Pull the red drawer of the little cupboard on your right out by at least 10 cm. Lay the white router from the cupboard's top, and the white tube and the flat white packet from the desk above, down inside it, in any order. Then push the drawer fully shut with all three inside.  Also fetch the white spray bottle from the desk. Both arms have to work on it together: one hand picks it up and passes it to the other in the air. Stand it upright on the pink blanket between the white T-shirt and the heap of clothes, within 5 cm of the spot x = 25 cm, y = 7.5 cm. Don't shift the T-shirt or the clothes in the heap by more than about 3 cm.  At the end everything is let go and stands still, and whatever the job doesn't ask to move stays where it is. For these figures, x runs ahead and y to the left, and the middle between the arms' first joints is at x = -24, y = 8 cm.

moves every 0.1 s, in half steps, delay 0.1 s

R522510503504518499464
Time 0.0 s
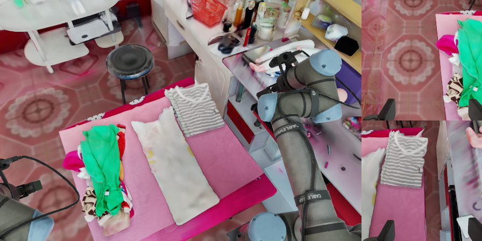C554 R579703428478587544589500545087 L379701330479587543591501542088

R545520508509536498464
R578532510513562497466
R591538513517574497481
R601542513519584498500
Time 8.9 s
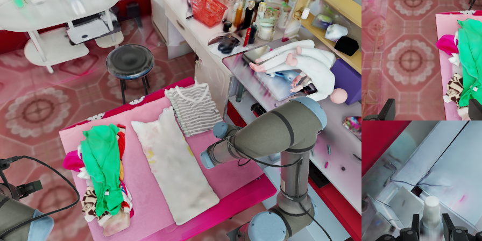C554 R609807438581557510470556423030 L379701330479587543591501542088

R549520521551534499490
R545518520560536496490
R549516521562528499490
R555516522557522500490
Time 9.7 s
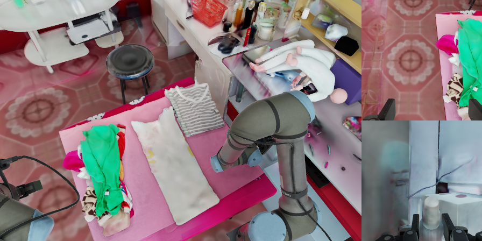C554 R627813447581552526453585476030 L379701330479587543591501542088

R522528533518482512490
R505516534511488506490
R486506538504496501490
R484504537
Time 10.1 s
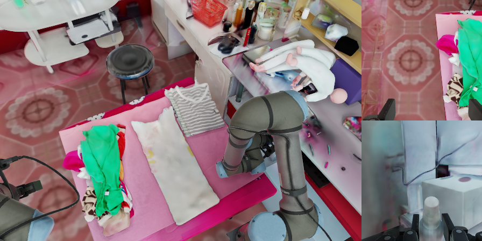C554 R628817454575554538450584479030 L379701330479587543591501542088

R481502539
R481502539
R479502539
R481502539
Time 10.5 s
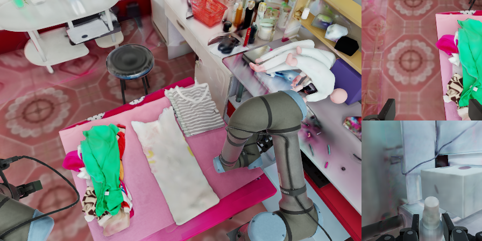C554 R625817460575554538450584479030 L379701330479587543591501542088

R483500539
R487500540
R493500541
R499502545
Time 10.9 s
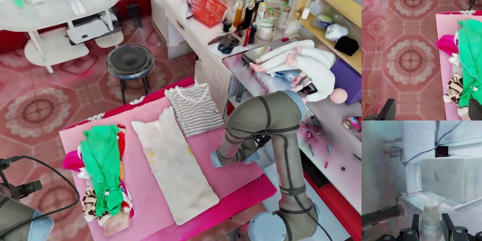C554 R623817467575554538450584479030 L379701330479587543591501542088

R505502546
R505502546
R504502538
R504502528
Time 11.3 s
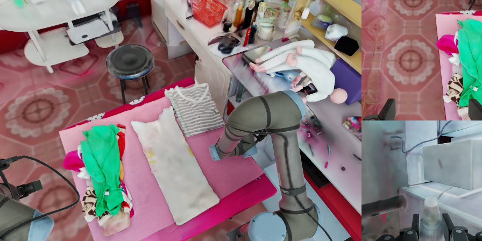C554 R624817476575554538450584479030 L379701330479587543591501542088

R504502517
R503502513
R501502506
hold
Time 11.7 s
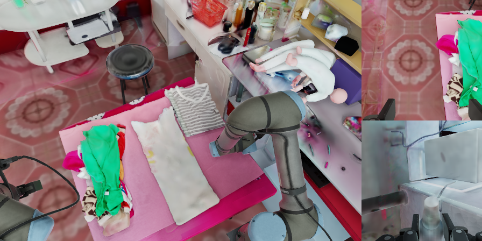C554 R624817478575554538450584479030 L379701330479587543591501542088

hold
hold
R508498481499502496490 L500500500500500500471
R516498463497504493490 L500500500500500500471
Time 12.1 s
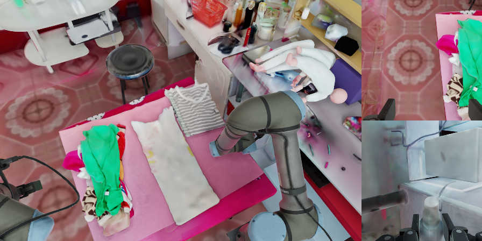C554 R624818478575554538450584479030 L379701330479587543591501542087

R524494438496508489490 L500500500500500500472
R526490428496510489490 L500500500500500500489
R509484428496510491490
R491482437493512494490
